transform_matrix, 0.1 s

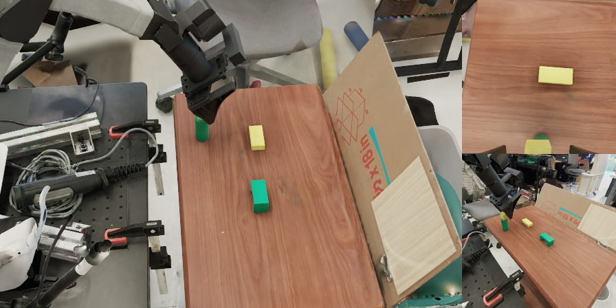R 463 160 85, 50 5 -86, 9 -100 -1, 74. Camera 452 -809 1009, 4 67 -74, 100 -6 0
matrix: 0.860 0.094 0.502 0.463 0.078 -0.996 0.053 0.160 0.504 -0.006 -0.863 0.085; gripper: 0.074

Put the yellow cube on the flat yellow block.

matrix: 0.863 0.093 0.496 0.461 0.079 -0.996 0.050 0.160 0.498 -0.004 -0.867 0.083
